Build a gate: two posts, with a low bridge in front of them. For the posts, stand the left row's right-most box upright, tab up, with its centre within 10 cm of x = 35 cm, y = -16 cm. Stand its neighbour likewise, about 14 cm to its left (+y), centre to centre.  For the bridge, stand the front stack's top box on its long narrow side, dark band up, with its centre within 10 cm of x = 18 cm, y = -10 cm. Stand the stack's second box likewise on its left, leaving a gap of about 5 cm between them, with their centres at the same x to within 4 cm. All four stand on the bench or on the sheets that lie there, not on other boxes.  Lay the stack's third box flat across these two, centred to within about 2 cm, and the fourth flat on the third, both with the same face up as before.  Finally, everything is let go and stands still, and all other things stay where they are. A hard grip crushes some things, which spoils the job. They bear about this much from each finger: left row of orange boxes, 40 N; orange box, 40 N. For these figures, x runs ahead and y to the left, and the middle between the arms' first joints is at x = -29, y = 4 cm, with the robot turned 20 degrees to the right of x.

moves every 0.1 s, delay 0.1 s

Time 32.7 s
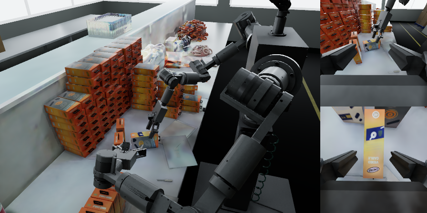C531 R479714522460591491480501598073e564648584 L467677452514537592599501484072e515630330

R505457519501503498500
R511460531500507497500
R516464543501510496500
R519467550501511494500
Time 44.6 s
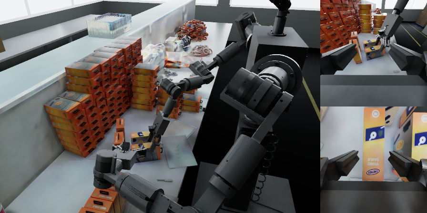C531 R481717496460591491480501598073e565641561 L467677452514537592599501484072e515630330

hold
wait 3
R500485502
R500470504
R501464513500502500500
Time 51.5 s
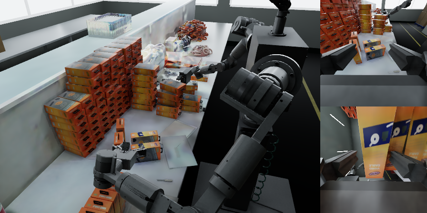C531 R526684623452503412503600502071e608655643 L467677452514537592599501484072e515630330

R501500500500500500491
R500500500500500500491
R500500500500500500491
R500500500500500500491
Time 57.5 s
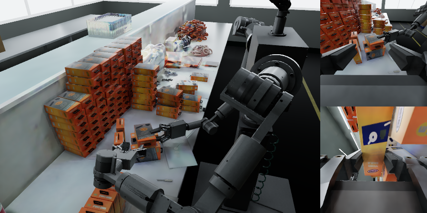C531 R483706506408499460500600499044e622664561 L467677452514537592599501484072e515630330

hold
R501501500500500500530
R501502500500500500530
R501502500500500500522
R500501501500500500505
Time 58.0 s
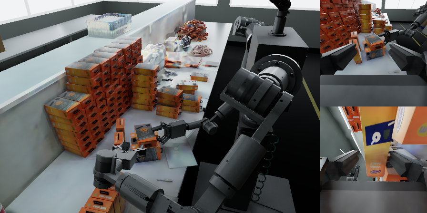C531 R483706506408499460499600499071e622664561 L467677452514537592599501484072e515630330

hold
hold
R514500503
R528500507
R532501510
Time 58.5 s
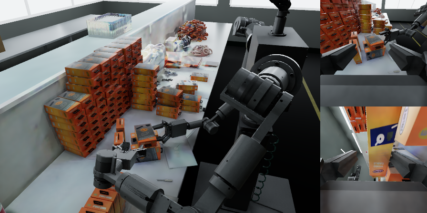C531 R488705508408498460498600499073e627664562 L467677452514537592599501484072e515630330

R529500511501498499500
R519492514502493498500e527506523
R509486517503489497500e517512545
R504476526506481495500
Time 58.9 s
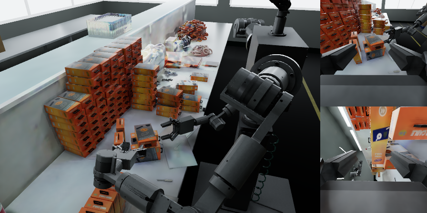C531 R496701514412501452502600499073e635667578 L467677452514537592599501484072e515630330

R500467535508475494500
R501480524509483498500e463501611
R500479530510483497500e443476612
R501468536510476492500
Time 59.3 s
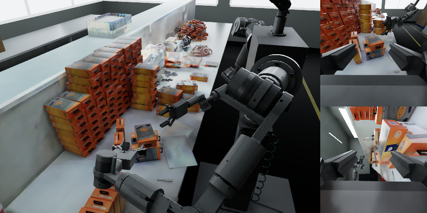C531 R497691523428510431508599507073e624667618 L467677452514537592599501484072e515630330

R496473549518479492500e405415629
R490480554520487493500
R495491549524493492500
R495498546528497490500
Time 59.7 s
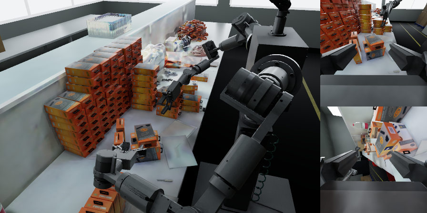C531 R498682541453540421522592534073e590635662 L467677452514537592599501484072e515630330

R491500554532500490500e459433519
R491504559537501490500e462452503
R489502556536503490500e460468488
R493502548533502490500
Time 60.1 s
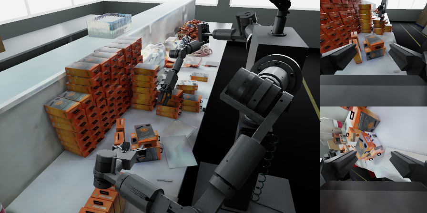C531 R496684562463578451535561571073e571614665 L467677452514537592599501484072e515630330

R496501543531501489500
R499503543530501488500e463518450
R501505540528502488500
R499503537526502490500
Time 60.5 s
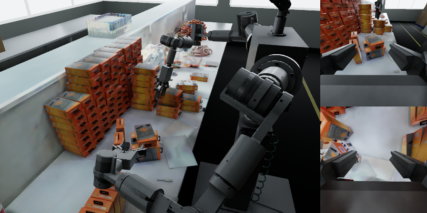C531 R495686581478597492545517588073e557615650 L467677452514537592599501484072e515630330

R500503527519501492500
R500502517512501495500
R500501509506501498500
hold
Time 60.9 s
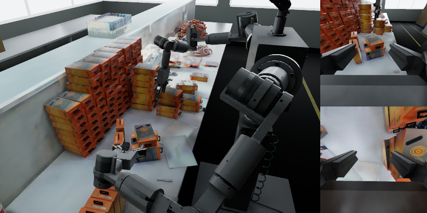C531 R496687589487598512546496589073e550618637 L467677452514537592599501484072e515630330

hold
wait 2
R494511504
R488522508
R484529512e509521493
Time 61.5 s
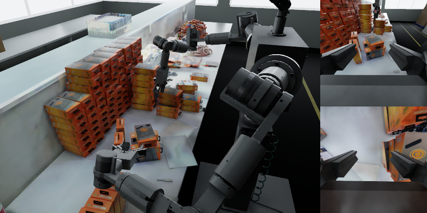C531 R493689590486598512546496588073e550619637 L467677452514537592599501484072e515630330

R483533514e511526490
R494523515
R502512516
R506505515
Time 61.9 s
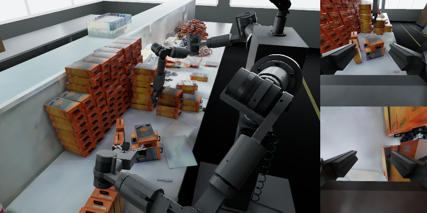C531 R490701597487598513546495589073e555627636 L467677452514537592599501484072e515630330

R508501516e513513505
R508500516e514515503
R509502515
R508501515
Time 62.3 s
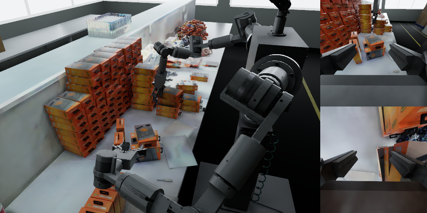C531 R492701602486598512546496589073e559630639 L467677452514537592599501484072e515630330

R508500516
R507500514e511508505
R507500513e511510503
R501492503
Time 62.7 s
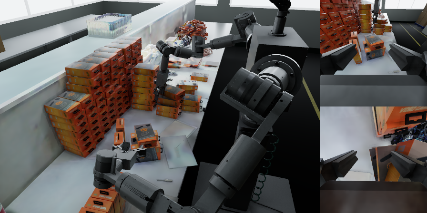C531 R495701608486598512546496589073e563632642 L467677452514537592599501484072e515630330

R495484495
R496475496
R500469499499500500500
R507473503494500502500e508502508
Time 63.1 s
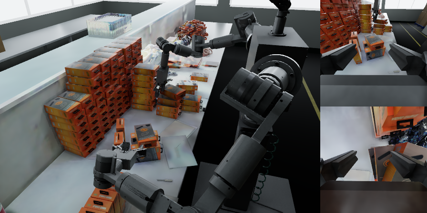C531 R495694608487598512546495589073e563631643 L467677452514537592599501484072e515630330

R514480507491500503500e521508517
R528488514484499504500
R536489518477498506500
R544490524473499507500
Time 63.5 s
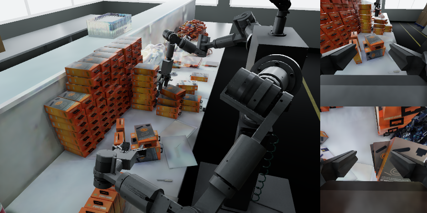C531 R504684612480597488544520588073e581632656 L467677452514537592599501484072e515630330

R548489523470498507500
R545491524473499507500
R542493522474500506500
R533502519476500507500e568504501
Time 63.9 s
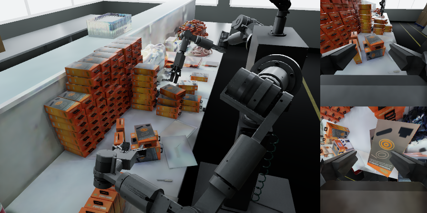C531 R520679621471583453536555575073e614632672 L467677452514537592599501484072e515630330

R522509515478502508500e548515487
R514521514477504509500
R507530513475504512500
R504530511476505512500
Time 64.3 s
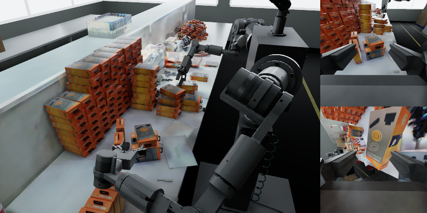C531 R528685628459557429526582551073e633638667 L467677452514537592599501484072e515630330

R504530510476505511500
R502521506482503508500
R499512503488502505500
R499505502494501503500
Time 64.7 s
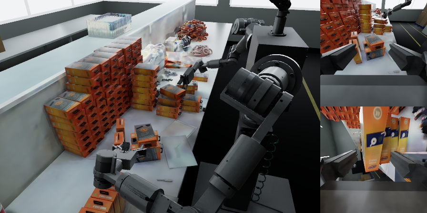C531 R530696632449528419515596523073e629649657 L467677452514537592599501484072e515630330

hold
hold
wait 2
R493499492497500501500
R485497484494500502500
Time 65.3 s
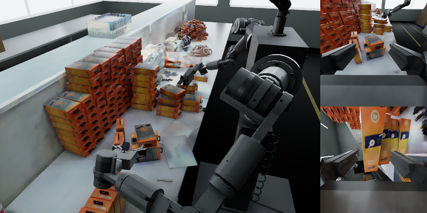C531 R529697632448523418513597519073e624650655 L467677452514537592599501484072e515630330

R484497483493500503500
R486498485493500503500
R492498491496500501495
R497499498499500500495
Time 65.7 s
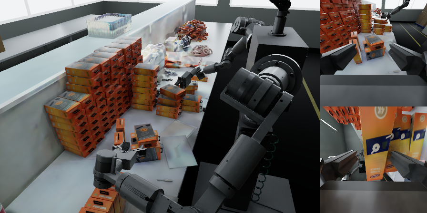C531 R523696625447513416509599510073e618652652 L467677452514537592599501484072e515630330

R499500500500500500491
R500500500500500500491
R501500500500500500491
R500500500500500500491
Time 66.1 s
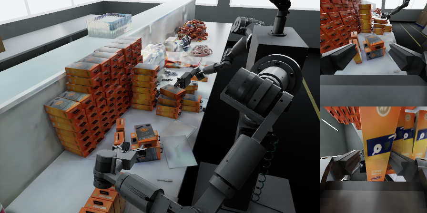C531 R523696625447513416510599510061e617653652 L467677452514537592599501484072e515630330

R500500500500500500491
R500500500500500500491
R500500500500500500491
R500500500500500500491
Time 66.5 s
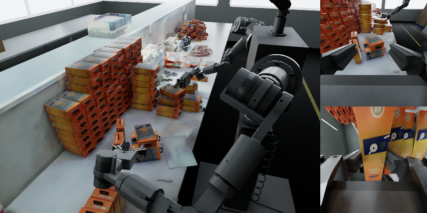C531 R523696625447513416510599510049e617653652 L467677452514537592599501484072e515630330

R500500500500500500495
R500500500500500500491
R500500500500500500495
R500500500500500500495
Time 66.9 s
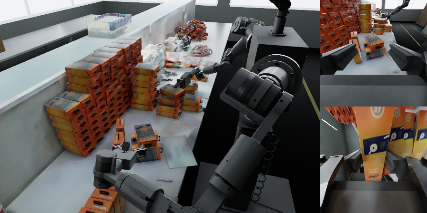C531 R523696625447513416510599510047e618652652 L467677452514537592599501484072e515630330

R500484500500500500495
R500468500500500500505
R501467501
R501471501
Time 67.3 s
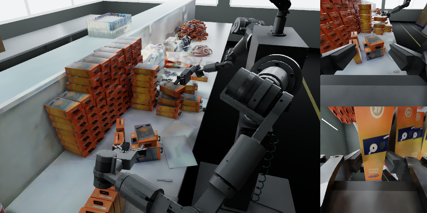C531 R523686625448513416510599510047e622652653 L467677452514537592599501484072e515630330

R500485500
R500497500
hold
hold
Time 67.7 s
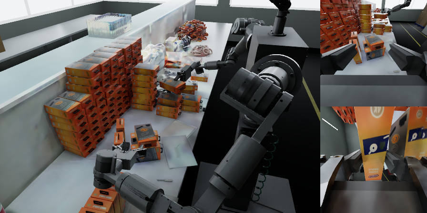C531 R523682625448514416510599510047e626652653 L467677452514537592599501484072e515630330

R495499487500502501500
R491498474500504501500
R486499459498507501500
R482498447498508502500
R481497440498509503500
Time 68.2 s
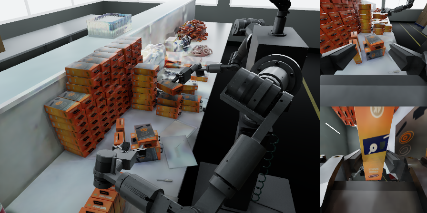C531 R518681612441512420508599509047e632657644 L467677452514537592599501484072e515630330

R479498440498510503500
R478498441498509502500
R479497438497509502500
R479497439498509503500e507514437
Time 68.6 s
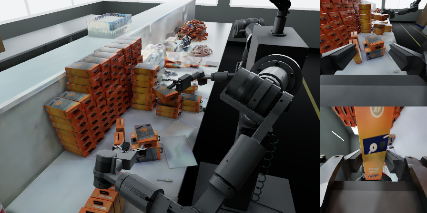C531 R509680587430508429506600505047e640665623 L467677452514537592599501484072e515630330

R479496437498509503500e504511433
R479497438497509502500
R478496438497509503500
R480499437498509502500
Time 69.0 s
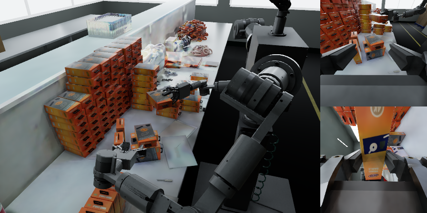C531 R500679561421503439502600502047e642669596 L467677452514537592599501484072e515630330

R482501437498509501500
R483506436498509501500
R485509435498508501500e496486446
R488511440498507500500e496489465
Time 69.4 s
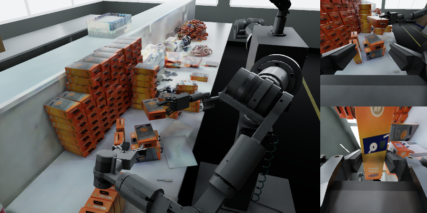C531 R492682531412500452499600501047e641665569 L467677452514537592599501484072e515630330

R491514448498506499500
R493509462498505500500
R496507473498503499500
R498504487
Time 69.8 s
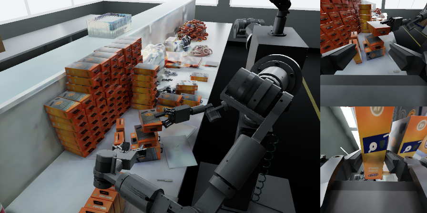C531 R489686514409499458499600500046e640663561 L467677452514537592599501484072e515630330

R499500497
hold
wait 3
R502505497
R503510494500499500500
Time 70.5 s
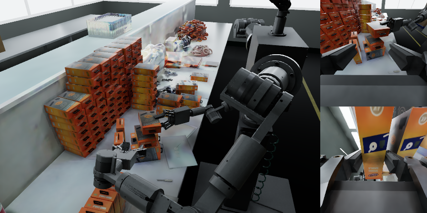C531 R489687513409500459500600500046e639663561 L467677452514537592599501484072e515630330

R501514496
R500516500e492504507
R500514500e493505509
R500510500
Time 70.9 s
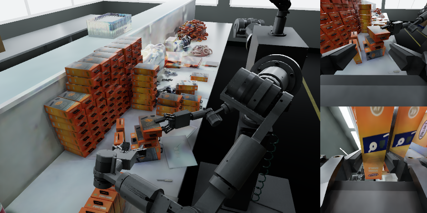C531 R489693511409500458500600499046e637664562 L467677452514537592599501484072e515630330

R500505501
hold
hold
hold
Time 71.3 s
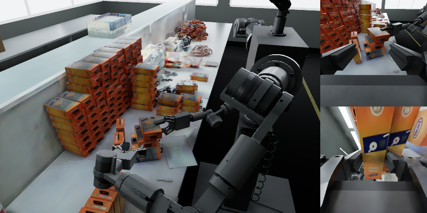C531 R489695510409500458500600499046e636665563 L467677452514537592599501484072e515630330

hold
R500501500500499501528
R501502500500499500528
R501501501500500500520
hold
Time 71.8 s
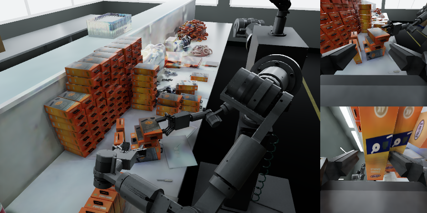C531 R489694511410499457499600499071e636665564 L467677452514537592599501484072e515630330

hold
hold
hold
R510500499
R521500498
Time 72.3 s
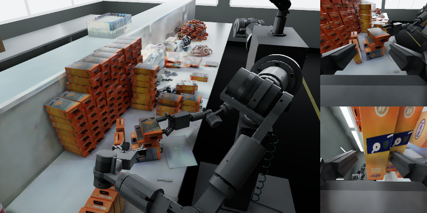C531 R490694511410498457499600499073e636665564 L467677452514537592599501484072e515630330

R517496499
R511490499
R505484500
R500479500
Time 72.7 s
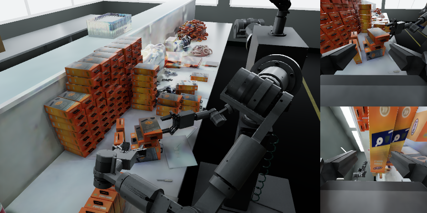C531 R496690511410498457498600499073e642664564 L467677452514537592599501484072e515630330

R493488498
R489497497e490504504
R487500496e487504504
R485499496
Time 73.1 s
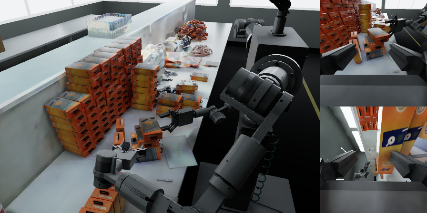C531 R493687510410498457499600499073e642664565 L467677452514537592599501484072e515630330

R485500496
R486499496
R493499498
R498499500
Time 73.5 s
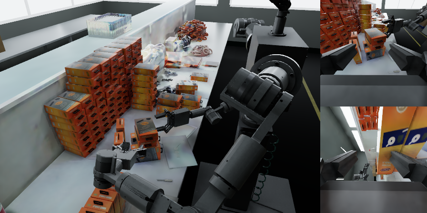C531 R487687508410498457499600499073e636665565 L467677452514537592599501484072e515630330

hold
hold
R513497509500497500500
R526494518500494500500
R527495518501494500500
